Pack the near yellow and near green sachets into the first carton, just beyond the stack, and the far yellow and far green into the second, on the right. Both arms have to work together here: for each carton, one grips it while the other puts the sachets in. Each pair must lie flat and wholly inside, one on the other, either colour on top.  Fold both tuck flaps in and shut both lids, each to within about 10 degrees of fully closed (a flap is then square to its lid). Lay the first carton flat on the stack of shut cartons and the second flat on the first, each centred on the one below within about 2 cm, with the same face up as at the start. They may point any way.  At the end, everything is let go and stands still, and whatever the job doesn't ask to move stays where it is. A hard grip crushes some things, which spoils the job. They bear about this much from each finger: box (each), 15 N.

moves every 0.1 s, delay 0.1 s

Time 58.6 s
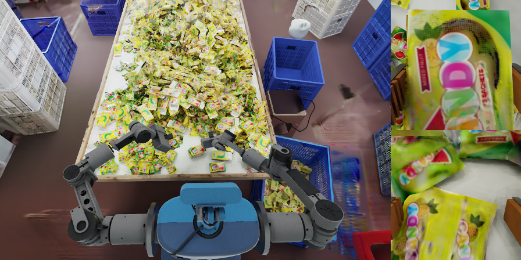C557 R519807431487578561598499522056 L465771401547586518536500407055

R500500500500500500494
R500500500500500500495
hold
hold
R499500500500500500506
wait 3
R502488501
R503476502
R503470503
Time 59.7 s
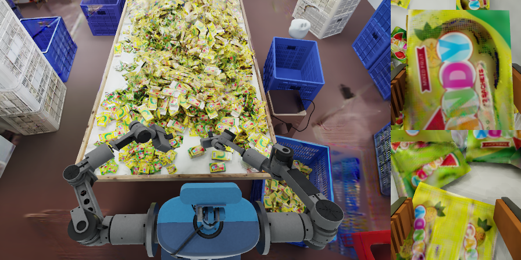C557 R519803431486578561597499523048 L465771401547586518536500407055

R504469502
R500475485501498500500
R497482468502496499500
R491490454501495499500
R486496445500495500500
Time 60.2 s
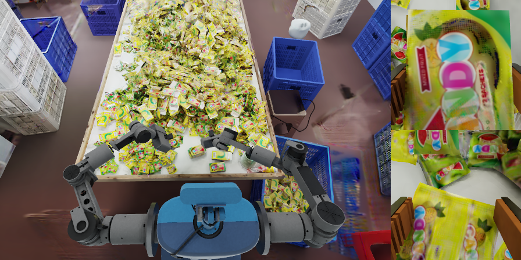C557 R517791418483577562596499527048 L465771401547586518536500407055

R481501443500496501500
R478503444
R480511448499505501500
R481517453498510501500
R486522469499511499500
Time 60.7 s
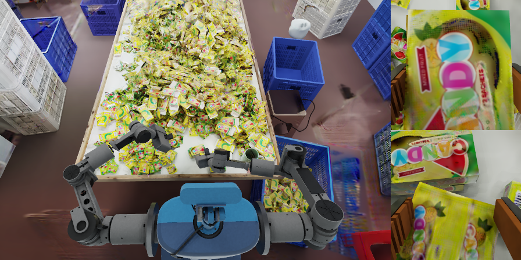C557 R510794393484577562597501524048 L465771401547586518536500407055

R492524484500512498500
R495521492499507499500
R497518497
R499514500
R500510500
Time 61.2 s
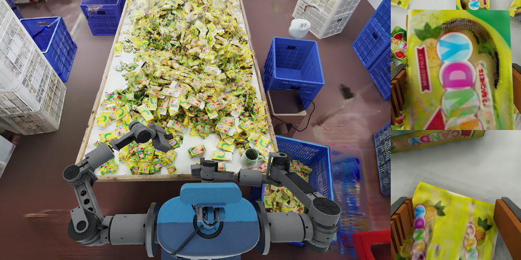C557 R507805386494578562599499510048 L465771401547586518536500407055

R500505500
hold
hold
hold
R500500500501500500514
